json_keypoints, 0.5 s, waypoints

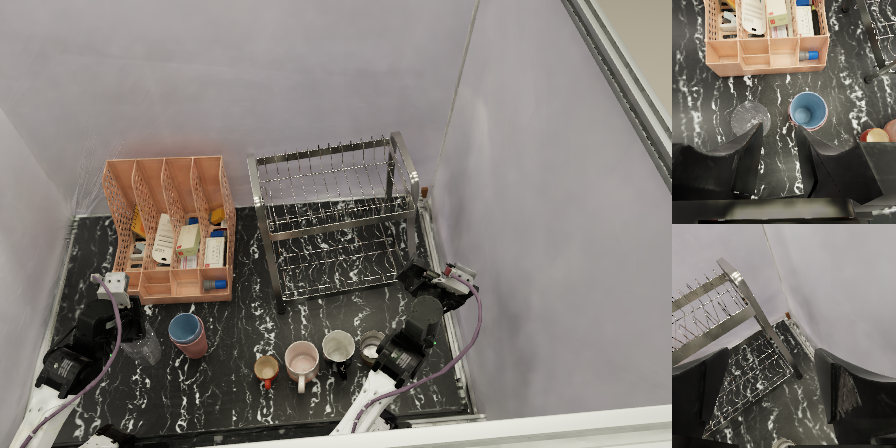R 249 -444 423, 91 -41 2, -39 -87 -32, 89. L 243 222 307, 84 -10 -53, -10 -99 4, 33. Camera -320 -183 1419, 57 -5 -82, -8 -100 0
{"right": {"points": [140.2, -394.4, 421.0, 270.4, -396.9, 440.4, 228.4, -491.0, 406.1]}, "left": {"points": [141.6, 234.7, 370.5, 240.3, 196.0, 308.4, 245.5, 248.9, 306.5]}}

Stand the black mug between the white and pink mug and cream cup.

{"right": {"points": [140.2, -394.4, 421.0, 270.4, -396.9, 440.5, 228.4, -491.0, 406.1]}, "left": {"points": [145.7, 248.0, 363.6, 241.7, 213.2, 295.0, 246.1, 267.0, 295.1]}}
